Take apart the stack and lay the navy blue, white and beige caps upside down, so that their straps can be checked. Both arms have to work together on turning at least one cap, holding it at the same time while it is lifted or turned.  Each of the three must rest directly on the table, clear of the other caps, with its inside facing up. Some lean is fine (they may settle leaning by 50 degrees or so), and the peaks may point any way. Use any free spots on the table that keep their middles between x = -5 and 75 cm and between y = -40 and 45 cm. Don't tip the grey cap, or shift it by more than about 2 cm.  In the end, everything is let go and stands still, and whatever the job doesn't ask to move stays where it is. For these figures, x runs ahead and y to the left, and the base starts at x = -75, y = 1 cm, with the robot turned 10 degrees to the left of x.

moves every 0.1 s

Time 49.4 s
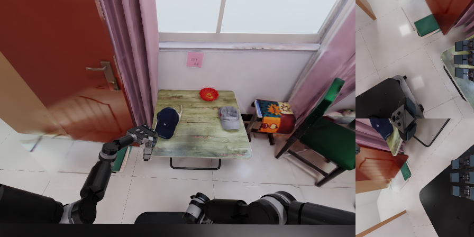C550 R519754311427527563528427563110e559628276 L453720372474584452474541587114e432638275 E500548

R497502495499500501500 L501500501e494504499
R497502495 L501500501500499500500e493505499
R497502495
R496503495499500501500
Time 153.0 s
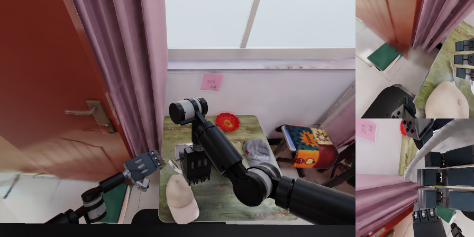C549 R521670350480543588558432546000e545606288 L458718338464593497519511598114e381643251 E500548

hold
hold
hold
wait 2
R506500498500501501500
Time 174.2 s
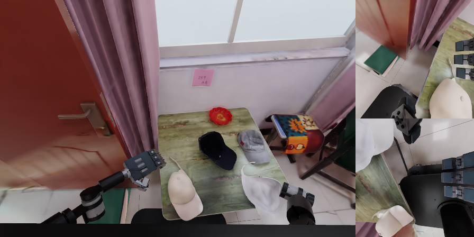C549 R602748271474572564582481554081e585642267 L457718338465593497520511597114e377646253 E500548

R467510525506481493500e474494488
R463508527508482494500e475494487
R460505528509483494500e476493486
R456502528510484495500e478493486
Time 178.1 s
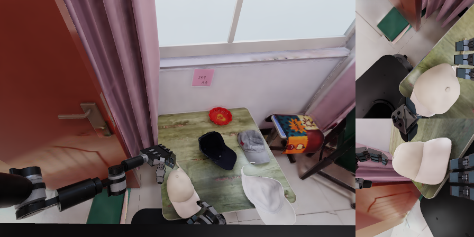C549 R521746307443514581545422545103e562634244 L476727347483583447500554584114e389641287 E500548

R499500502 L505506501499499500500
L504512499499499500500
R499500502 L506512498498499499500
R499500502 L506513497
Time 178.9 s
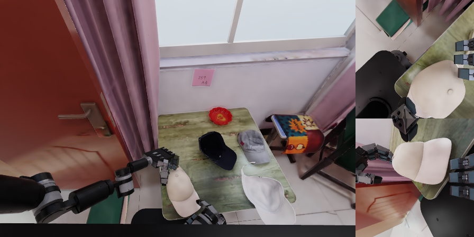C549 R521746308443514581544422545104e561634245 L480736347485581443498558582114e403642285 E500548

R500495502 L502502499
R499489503
R499488503
R498487503
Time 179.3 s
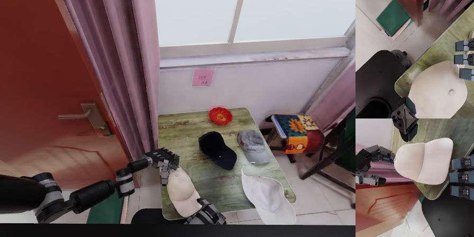C549 R521743309444515581544423545104e561633244 L480737347485581443498558582114e404642285 E500548

R499491502
R498492502
R497491504e503502497
R497490504e503503498
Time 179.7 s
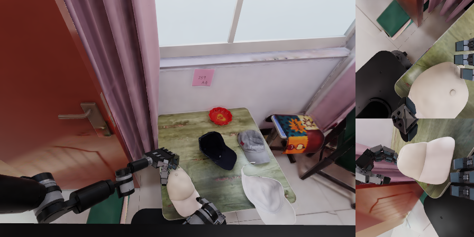C549 R520739309444516581544423546104e561633242 L480737347485581443497558582114e404642285 E500548

R498492504
R498493505
R498493506
R498494505
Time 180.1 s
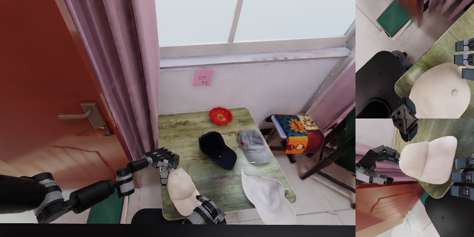C549 R520736311443516581544423546104e561633242 L480737347485581443497557582114e404642285 E500548

R497494505
R498495505
R498495505
R498496504
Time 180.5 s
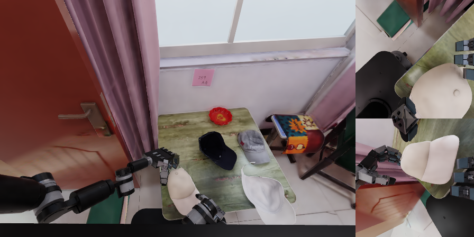C549 R519734312443516581544423546104e560633242 L480737347485581443497557582114e404642285 E500548

R498498504502500501500
R498499505 L501500499
R498499505502500502500 L502500499
R498498505 L502501498
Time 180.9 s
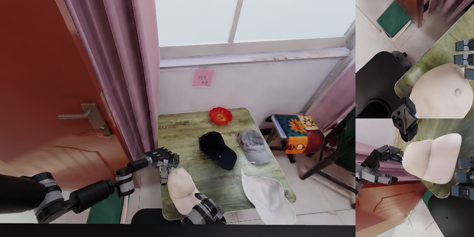C549 R518733312443514581545423545104e560633241 L479737347484581443497557582114e404642285 E500548

R499498504502500501496 L502500498
R498499505 L501500499
R498499505
R499499503
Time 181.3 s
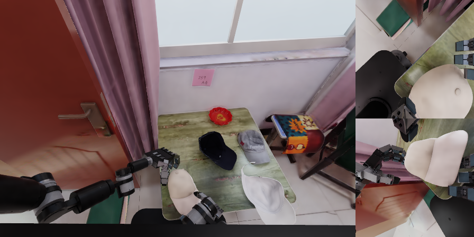C549 R517733314442512581546423544098e560633242 L480737347485581443498558582114e404642285 E500548

R500499503501500501500
R500500503e505504500
R499500504502501501500
R500499504
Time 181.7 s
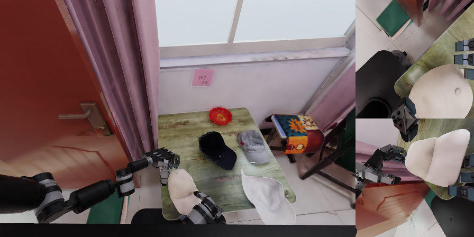C549 R517732315442510581547423543098e561634242 L480737347485581443498558582114e404642285 E500548

R500499504
R499499504
R499499504501501501500
R499499504
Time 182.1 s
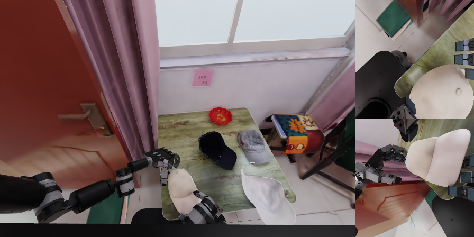C549 R516732315442509581547423543098e562634242 L480737347485581443497557582114e404642285 E500548

R500499504502500501500
R500499503
R500500502 L501500498
R500500503 L501500498
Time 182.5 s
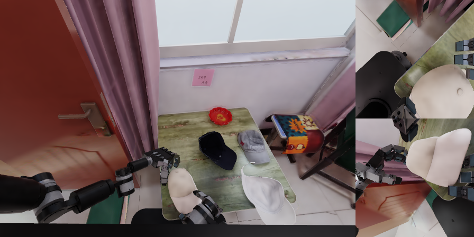C549 R516732316442508581547423542098e562634242 L480737347485581443497557582114e404642285 E500548

R501499502
R501499502
R500500502
R500500502
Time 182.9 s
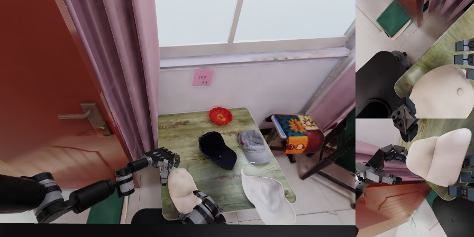C549 R516732316442508581547423542098e562634242 L480737347485581443497557582114e404642285 E500548

R500499502
R501499502
R500500502501501498491
R499501501502500496491 L501501499
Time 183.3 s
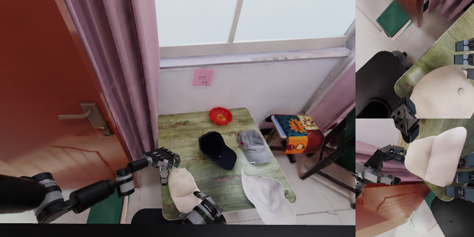C549 R517733316442509581545421542088e562634242 L480737347485581443497557582114e404642285 E500548

R498500501502499496500
R498500501502500497500 L500501500
R498500501502500498500
R498500501502500497495
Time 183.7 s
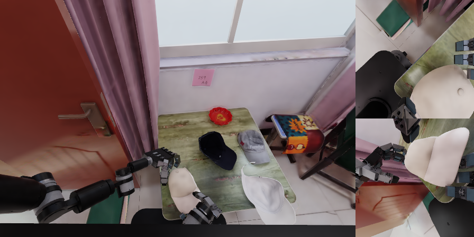C549 R516733315442511581541418540085e560633243 L480737347485581443497558582114e404641285 E500548

R498501501502500497495
R498500501502500497500
R498500501502500496500
R498500501502499497500
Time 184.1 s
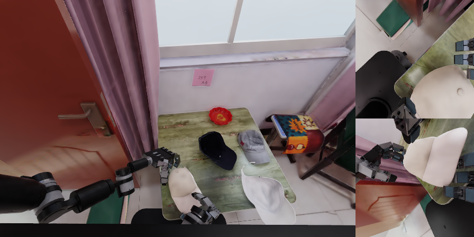C549 R516734315442512581537415539082e559633245 L480737347485581443497558582114e404641285 E500548

R499500501502499497494e500502505 L500500500
R499501501502500496494
R497501501503500496500
R498501501503500496500
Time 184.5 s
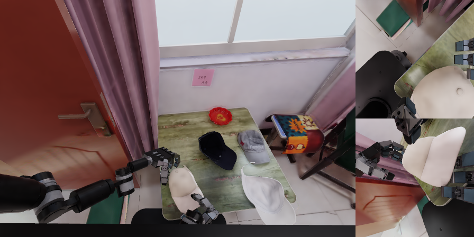C549 R515735314442513580531412537075e558632248 L480737347485581443497558582114e404641285 E500548

R498500502
R499499502
hold
R500499502
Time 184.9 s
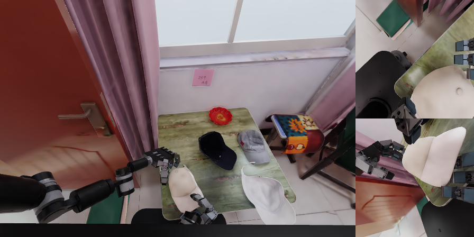C549 R515735314442513580529411536075e557632249 L480737347485581443497558582114e404641285 E500548

R499499502
hold
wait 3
R501500500500497500500
R501500498500494500500
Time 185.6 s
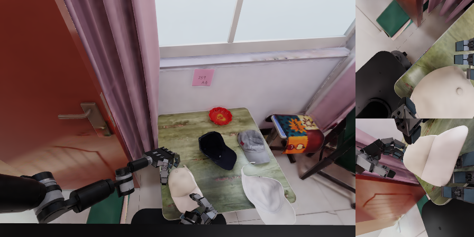C549 R514734314439513578529412537075e557632248 L480737347485581443497558582114e404641285 E500548

R502500498500494499500
R502500498500495499500
R502500498500496500500
R502500499500496500500
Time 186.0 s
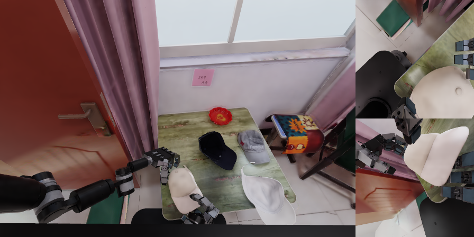C549 R514734313433514573525411539075e560633245 L480737347485581443498558582114e404641285 E500548

R502500498499495500500
R502501498499495499500
R502501498500496499500
R501500498500496500500e509506498
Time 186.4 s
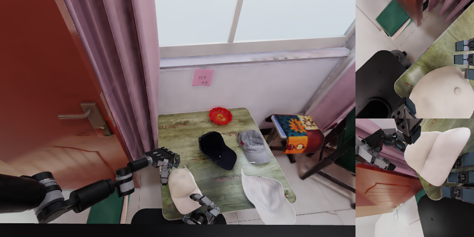C549 R515734313428514568521412541075e561634244 L480736347486581443498558582114e404641285 E500548

R501500498500496500500e510507498
R502501498500495499500
R502501498500495499500
R502500498499496500500
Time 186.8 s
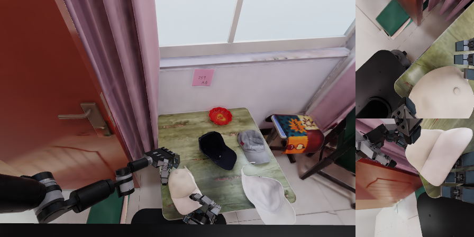C549 R515733313423514562518411543075e564636243 L480736347486580442498558581114e404641285 E500548

R501500498
hold
hold
hold
hold
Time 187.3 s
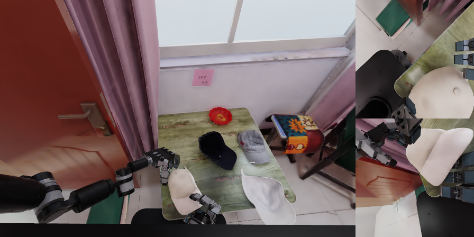C549 R515733312422515561517411543075e565636242 L480736347486580442498558581114e404641285 E500548

R502503502500506501493 L499501502
R503506504500512502493 L498501503
R503508504499513504488 L498500504
R502508506499514507486 L498500506
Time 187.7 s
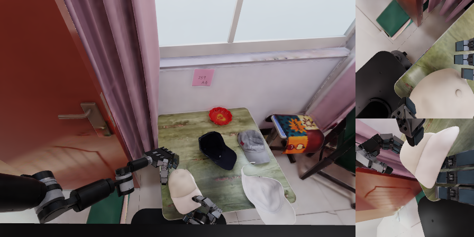C549 R517737313433513573528413541052e564636244 L479737348485580442498558581114e404641286 E500548

R501507507499512508486 L498500506
R500506507499510509483 L498500505
R499504507499508510489 L499499506
R498503506499505510486 L499500506
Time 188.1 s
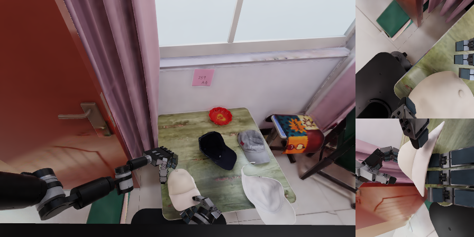C549 R516738317443504582546419536021e564636245 L478737349485580442498558581114e404640288 E500548

R498502505500502507495 L499500505
R499501504500501504493e495496497 L499499503
R499500504500500502496e492494499 L496497505
R498501502 L493497506
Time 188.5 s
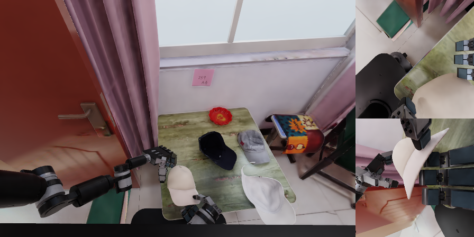C549 R516738319444501583551421535005e564636245 L477737351485580442498559581114e403640290 E500548

R498502502 L491496507
R498502502500500500496 L490495508
R498501502 L491496507
R499500501 L492494501
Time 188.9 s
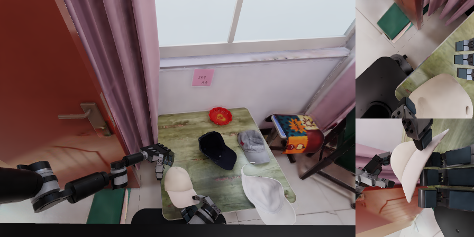C549 R516739319444502583551421536000e563636246 L473735354485580442498558581114e397639292 E500548

R500499500 L492491496
L490491496
R500499500 L490492496
R500498500e496497497 L491491496
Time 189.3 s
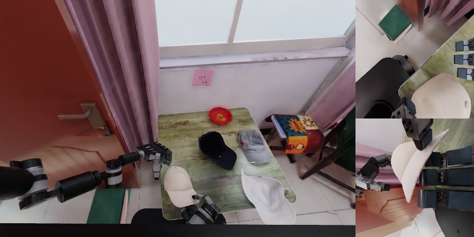C549 R516738320444501583551421535000e563636246 L470730352485580442498558581114e388638293 E500548

R500498500e495496497 L491491496
L493494498
R499497501 L495494496
R500495502 L495491493
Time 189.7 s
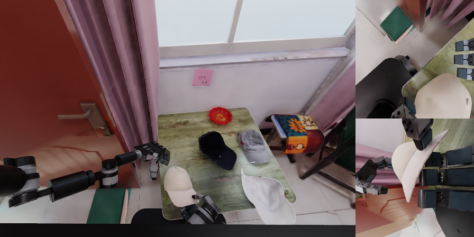C549 R516737320444501583551421535000e562634245 L467727350485580442498558581114e381637294 E500548

R500494501 L494490492
R500494501 L494491493
R500494501 L494491493
R500494501 L494490493e482491508
